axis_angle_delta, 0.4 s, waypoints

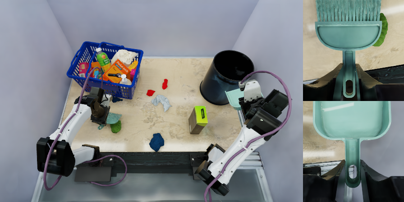R 141 -421 329, 64 -32 -70, 6 -88 46, 26. L 184 270 102, 18 -6 -98, -21 -98 2, 21. Camera -163 9 978, 48 -1 -88, 0 -100 1

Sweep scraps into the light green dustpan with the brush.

right position: 0.8 -0.6 -4.9; rotation: 0.66 -0.59 0.47 8.5; gripper: 0.0
left position: -0.8 0.9 3.4; rotation: 0.39 -0.33 -0.86 2.3; gripper: 0.0
